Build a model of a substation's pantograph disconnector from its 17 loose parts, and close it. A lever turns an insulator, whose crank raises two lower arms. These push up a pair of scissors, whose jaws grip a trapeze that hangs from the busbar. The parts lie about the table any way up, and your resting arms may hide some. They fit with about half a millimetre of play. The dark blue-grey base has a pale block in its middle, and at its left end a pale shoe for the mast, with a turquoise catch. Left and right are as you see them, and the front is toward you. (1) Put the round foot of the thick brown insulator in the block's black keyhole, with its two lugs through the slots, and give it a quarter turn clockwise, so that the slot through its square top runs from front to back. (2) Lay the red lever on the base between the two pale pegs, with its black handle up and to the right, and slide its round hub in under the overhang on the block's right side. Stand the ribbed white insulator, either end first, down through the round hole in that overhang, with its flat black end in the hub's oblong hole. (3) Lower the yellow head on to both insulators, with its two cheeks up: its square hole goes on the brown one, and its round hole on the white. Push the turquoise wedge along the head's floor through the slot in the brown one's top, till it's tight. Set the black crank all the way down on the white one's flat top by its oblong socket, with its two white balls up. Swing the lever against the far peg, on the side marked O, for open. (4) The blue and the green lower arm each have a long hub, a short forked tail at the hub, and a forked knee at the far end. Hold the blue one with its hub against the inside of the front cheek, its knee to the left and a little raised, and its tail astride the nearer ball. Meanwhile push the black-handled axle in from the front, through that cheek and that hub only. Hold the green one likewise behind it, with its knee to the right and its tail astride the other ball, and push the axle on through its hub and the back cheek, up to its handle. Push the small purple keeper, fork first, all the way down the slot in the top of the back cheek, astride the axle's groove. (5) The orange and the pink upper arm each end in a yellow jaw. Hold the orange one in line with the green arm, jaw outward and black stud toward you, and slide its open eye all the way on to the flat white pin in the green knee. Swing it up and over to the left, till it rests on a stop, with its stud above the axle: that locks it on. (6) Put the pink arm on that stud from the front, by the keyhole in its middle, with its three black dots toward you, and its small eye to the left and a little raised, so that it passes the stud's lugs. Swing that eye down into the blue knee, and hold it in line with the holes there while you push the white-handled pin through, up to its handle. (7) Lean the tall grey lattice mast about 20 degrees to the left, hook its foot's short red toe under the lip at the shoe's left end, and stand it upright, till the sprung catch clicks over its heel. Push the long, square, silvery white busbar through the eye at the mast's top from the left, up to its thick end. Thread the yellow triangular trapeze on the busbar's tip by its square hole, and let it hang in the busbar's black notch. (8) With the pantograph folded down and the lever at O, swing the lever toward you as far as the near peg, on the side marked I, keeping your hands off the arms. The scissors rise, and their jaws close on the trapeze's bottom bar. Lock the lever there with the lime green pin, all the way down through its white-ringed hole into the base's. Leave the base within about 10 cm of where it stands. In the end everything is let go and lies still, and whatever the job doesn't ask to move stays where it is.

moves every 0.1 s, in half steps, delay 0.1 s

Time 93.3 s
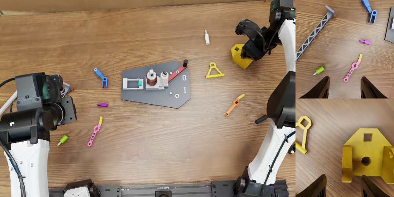C571 R582706365481597517569501572039 L434674302493591541598499520037

R507484501 L496488500
R504486500 L496490502
R502488499 L496490502
R500488500 L496490502
R500488500 L497490504
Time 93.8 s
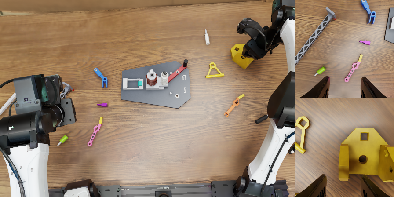C571 R583706365481597517570501572039 L434673302493590542598499519037

R500488500 L499492503
R500492500 L498496501
hold
hold
hold
